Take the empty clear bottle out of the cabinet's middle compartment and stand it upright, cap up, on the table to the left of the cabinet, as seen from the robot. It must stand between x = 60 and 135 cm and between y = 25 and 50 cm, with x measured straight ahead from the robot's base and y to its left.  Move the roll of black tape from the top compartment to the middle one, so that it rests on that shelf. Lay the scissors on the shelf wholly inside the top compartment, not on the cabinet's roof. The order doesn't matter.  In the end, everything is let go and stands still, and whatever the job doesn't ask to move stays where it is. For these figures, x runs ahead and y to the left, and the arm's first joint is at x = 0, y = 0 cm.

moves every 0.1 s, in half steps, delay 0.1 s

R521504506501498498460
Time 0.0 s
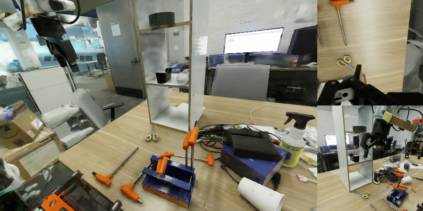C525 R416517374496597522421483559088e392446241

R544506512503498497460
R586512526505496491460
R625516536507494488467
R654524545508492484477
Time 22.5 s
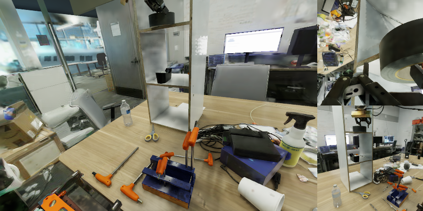C525 R511472428563576515477500597068e425449309

hold
hold
hold
hold
R499500497499500502460
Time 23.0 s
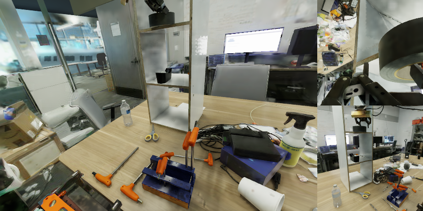C525 R511472428563576515477500597068e425449309

R499500497499500502460
R499500497499500502460
R499500497498500499460
R499500497498500499460
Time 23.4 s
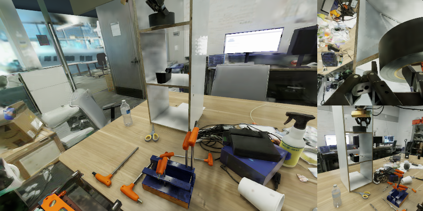C525 R511472428562577515477500597040e425449309

R499500497498502499465
R499502497500502500469
R499502497500502500469
R499502497500502500469
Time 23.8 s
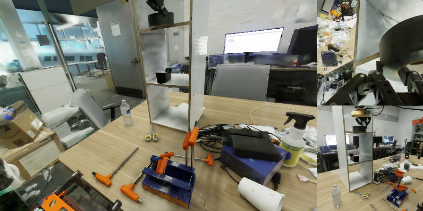C525 R511472428562577515477500597031e425449309

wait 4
R495490492
R489478483
R487468478
R486458475
R488460481
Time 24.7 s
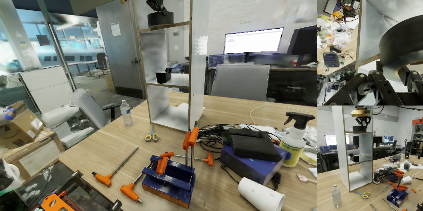C525 R511472426562577513478501598031e425449309

R492462488
R496468494
R497472497
R499474497
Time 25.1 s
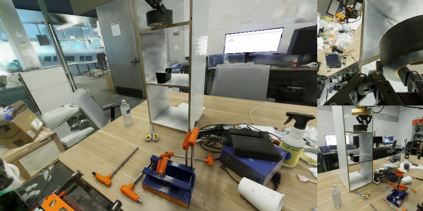C525 R509470425562578513479501598031e424448308

R498474499503496497490
R498476499
R500480500
R502488501
R504496501
